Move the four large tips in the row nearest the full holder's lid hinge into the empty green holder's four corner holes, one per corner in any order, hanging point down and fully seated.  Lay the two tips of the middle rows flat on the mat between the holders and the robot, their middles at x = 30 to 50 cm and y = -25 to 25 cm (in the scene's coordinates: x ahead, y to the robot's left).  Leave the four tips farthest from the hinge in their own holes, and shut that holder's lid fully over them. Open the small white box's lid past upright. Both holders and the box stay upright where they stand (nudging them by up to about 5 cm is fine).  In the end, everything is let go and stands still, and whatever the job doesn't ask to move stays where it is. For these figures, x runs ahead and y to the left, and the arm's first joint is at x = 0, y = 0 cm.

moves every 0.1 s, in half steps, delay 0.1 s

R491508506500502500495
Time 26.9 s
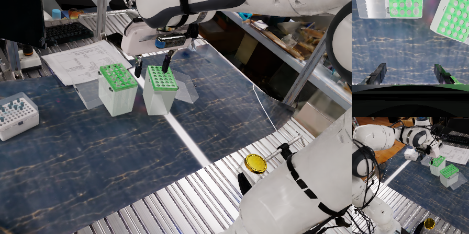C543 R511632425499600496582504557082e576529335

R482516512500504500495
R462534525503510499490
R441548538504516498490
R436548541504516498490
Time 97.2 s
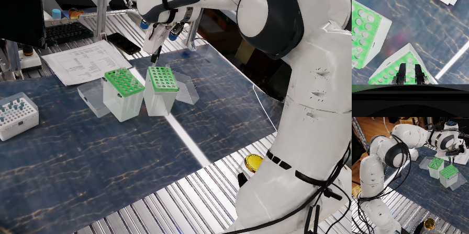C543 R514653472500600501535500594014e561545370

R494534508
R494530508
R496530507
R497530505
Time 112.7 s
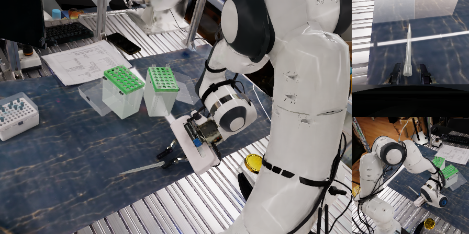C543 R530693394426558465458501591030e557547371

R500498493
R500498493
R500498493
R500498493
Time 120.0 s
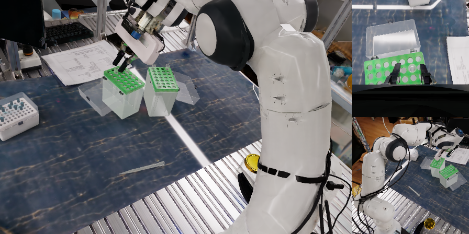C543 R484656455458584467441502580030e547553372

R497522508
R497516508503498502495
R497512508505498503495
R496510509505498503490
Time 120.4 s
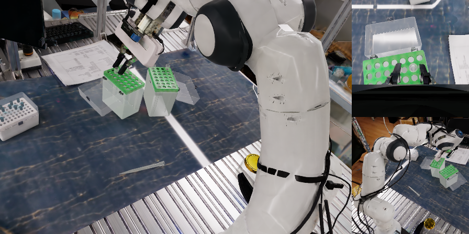C543 R484658455458585467441503580028e546554373

R496510507503498502490
R495508504503500502490
R496504502502500501491
R496502502501502503492
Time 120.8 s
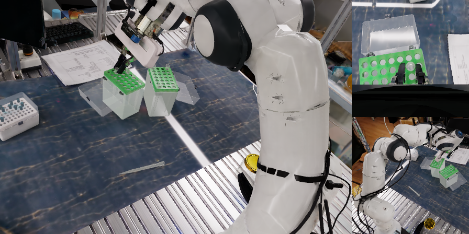C543 R484659456459585468440501580015e546554373

R497500501499502502493
R497500501499502502495
R497500501499502502495
R499490497497502501505
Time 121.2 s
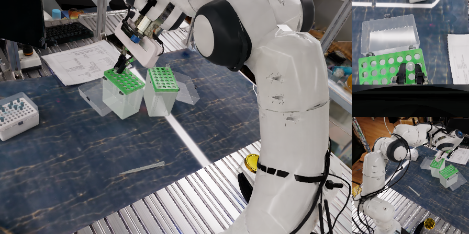C543 R484659456458585468440500580013e546554373

R501478496
R502448494497500498500
R503416492
R503384492
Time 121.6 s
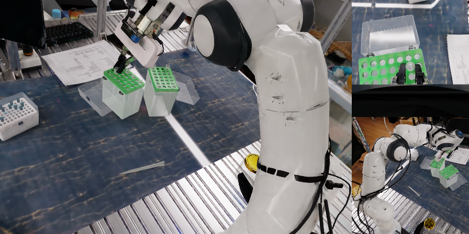C543 R484658456458585468440500580013e547554372

R506362492496502495500
R510354492496500492500
R514356493496500492500
R514362493497500491500
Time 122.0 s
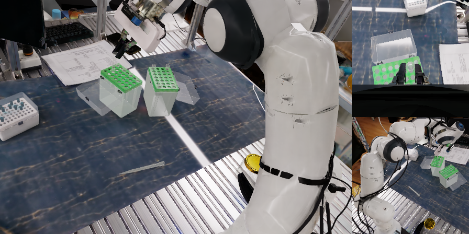C543 R482641456456584468440499580013e550550370

R516368494498502489500
R519382479504500483500
R522390467509500479500
R528418437520500470500
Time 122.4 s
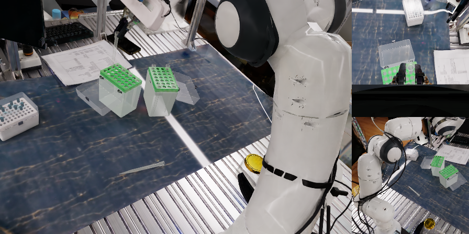C543 R481624456456584469439498580013e554545366

R530440412526498465500
R526464419522500471500
R531484407523500470500
R543498404524502468500
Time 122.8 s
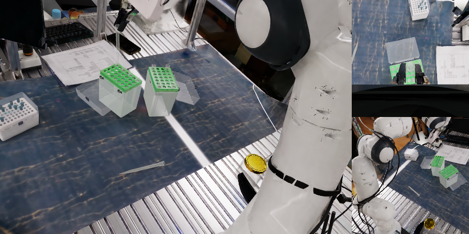C543 R482616448468592478437497578013e558539357

R543504421522502471500
R541502410523502470500
R543500404527500467500
R538498417523502472500
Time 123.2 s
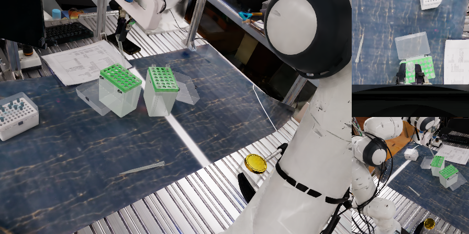C543 R485618438482598488436498577013e563534348

R537496409526500472500
R541496407529500471500
R541496424527502475500
R537502419529500474500
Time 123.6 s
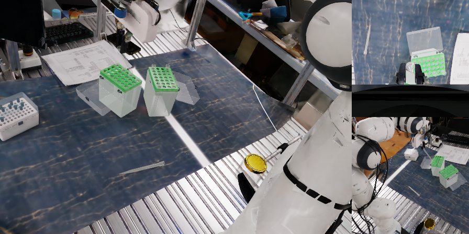C543 R488619427497600499434499575013e570531340

R540510419532500471500
R538508436528502476500
R532528445527500477500
R531546458528500476500
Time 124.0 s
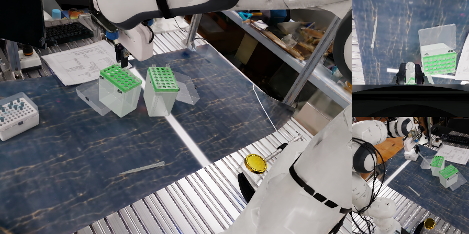C543 R490622416510599511433499574013e574529335

R531552468528500476500
R526566472528500476500
R520572477530500477500
R516580484530500477500
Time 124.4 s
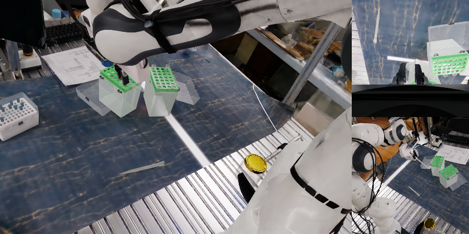C543 R493632409522595521431499573013e574529334

R510560492524500482500
R507564493525500481500
R506564494526500479500
R506574492530498477500
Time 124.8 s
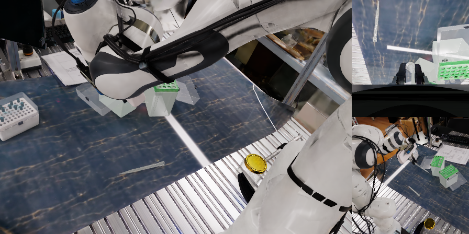C543 R495643406531590530431500572013e569530335

R503558495524498482500
R502562494525498481500
R503564495527498482500
R505572496532498478500
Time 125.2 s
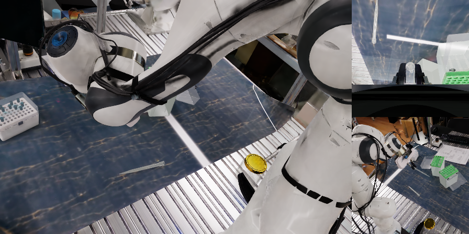C543 R496655403539584538430501571013e560533337

R505554496527498482500
R503558495526498479500
R502558497529498478500
R500564500533498476500
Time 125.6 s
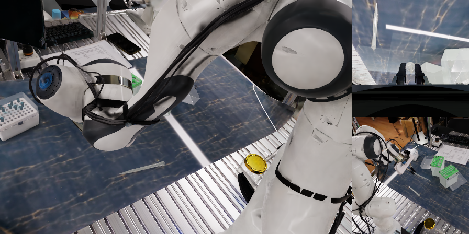C543 R498666400546577545429502570013e551536340

R495548504528498483500
R491556503528496483500
R488554507527496485500
R490552508527496485500
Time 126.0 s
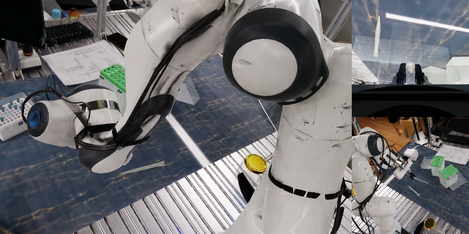C543 R500677396553568551428503570013e541542341

R488540511525496488500
R487534513521496490500
R486524514518496495500
R484518516518496498500
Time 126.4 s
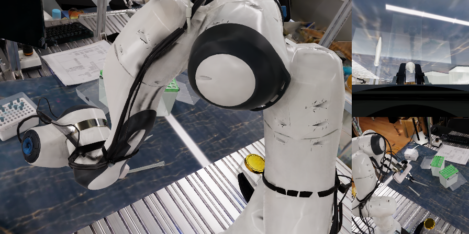C543 R500686395557562554428505570013e532549342

R486512517517496499500
R486506514517496499500
R486504514514496500500
R486504514514496500500
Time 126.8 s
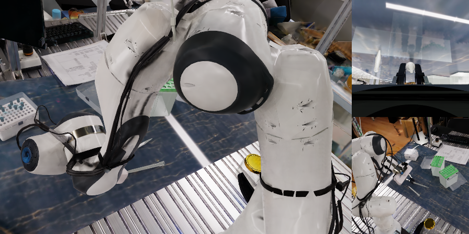C543 R500691394558561555429505570013e528552343

R484504516516496501500
R486506514515496503500
R486504514513496502500
R487502516513496502518
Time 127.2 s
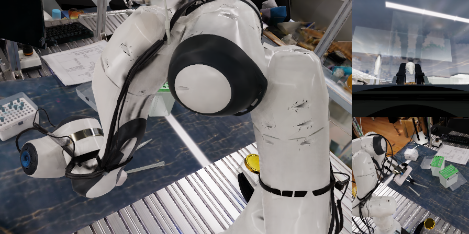C543 R500692394558560555429505570013e527553343

R487500516513496502518
R486500514512496503511
R486500514511494502500
R484500516511494502500
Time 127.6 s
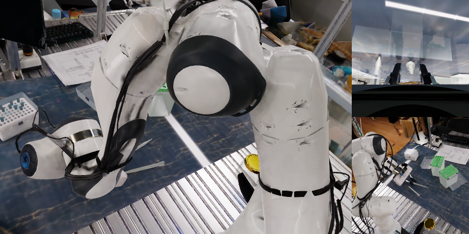C543 R500692394558559556429504570030e527554343

R487500513509496501500
R492500509506498502500
R496498507
R499498504
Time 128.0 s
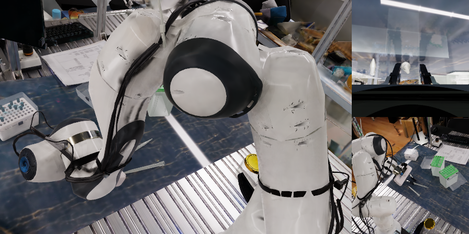C543 R499693395556558559427501569030e526555343

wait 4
R501486503500498500500
R501474503502494501500
R499450504504486501495
R500426507505480503495
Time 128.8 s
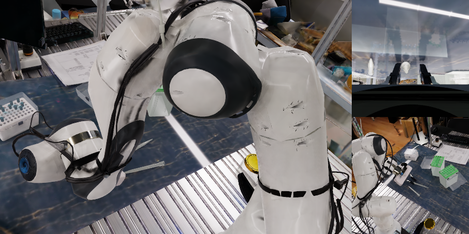C543 R498692396555557561426500567029e526554343

R502422516507470504490
R507424522507462504490
R510444528507456507490
R512464532507454507491
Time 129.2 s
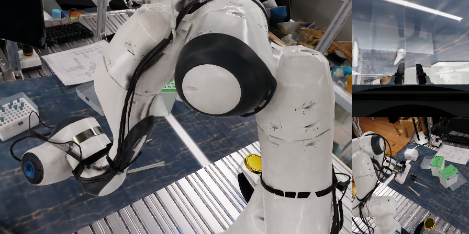C543 R494686401544554571416496555016e529551342

R514476533507454507492
R513484535506454506494
R508484534507452507495
R507482536507452507500
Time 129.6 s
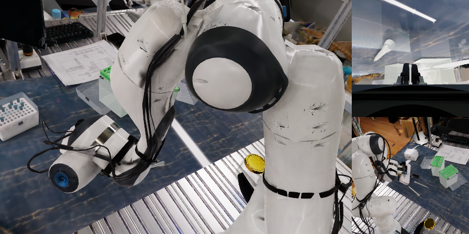C543 R493685408523551583405492531001e532548342

R505480535507454507500
R505480535506454506500
R507482533506456506500
R508482532504462505500
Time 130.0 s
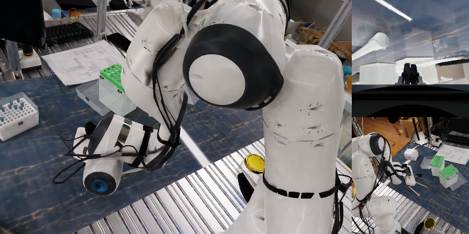C543 R490686415498546589401488504000e533548344

R512484525504470505500
R511484519502476504500
R510486514502480504500
R509486511502482504500
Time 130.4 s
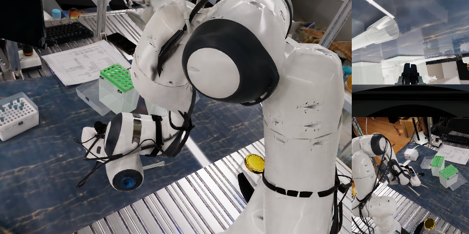C543 R489686421481543588402486486000e534548346

R509488511502484504500
R512488511502488504500
R514490512502488504500
R513490513503488502500
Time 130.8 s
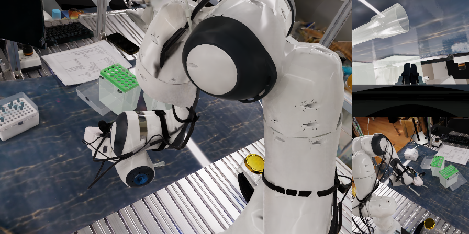C543 R488686423472542586404485476000e534548347

R513490509503492502500
R516490506
R514490500
R513490499
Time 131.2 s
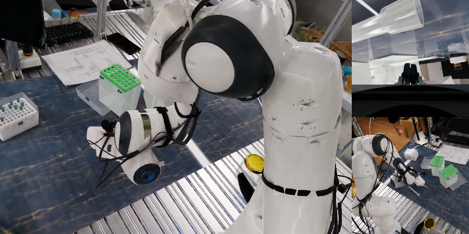C543 R488686424468542585405486471000e535548348

R513488499
R513488499
R513490499
R511490498
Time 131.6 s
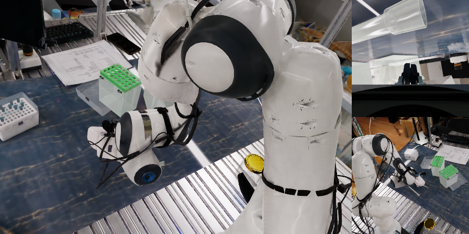C543 R489686424468541585405485471000e535548349

R507490497
R502488497
R498488496
R498488496
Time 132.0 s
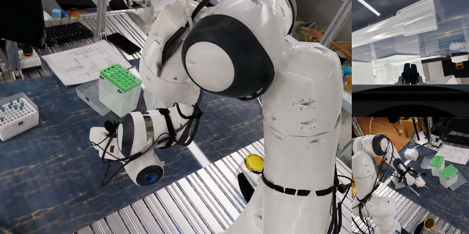C543 R490686424468541585405485472000e535548349

R498492496
R499496497
hold
hold
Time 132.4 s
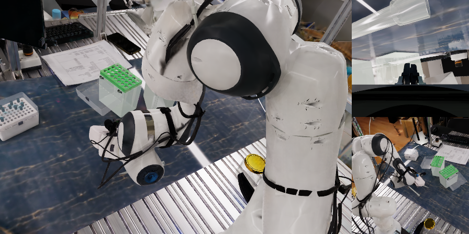C543 R490684424467541585405484472000e536547348

R500504500
R499504502
R499504502
R499504502
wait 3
R494504506
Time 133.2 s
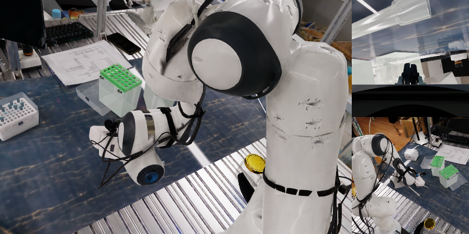C543 R490684424468541585405484471000e536547348

R489502509
R477502520
R464500529
R452498535
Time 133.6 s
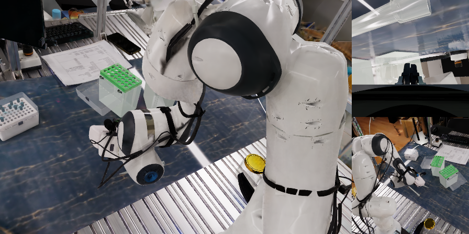C543 R489683424467541585405485471000e536547348

R448498535
R453492524
R459488511
R466480497
